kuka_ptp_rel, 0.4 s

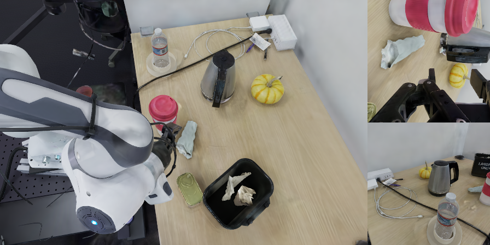R joints 19 -27 -66 -159 41 132 -40, 359 -113 200, 46 65 -60, 35 49 80, 53. Camera 332 -390 822, 8 45 -89, 98 -17 0

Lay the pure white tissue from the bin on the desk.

END
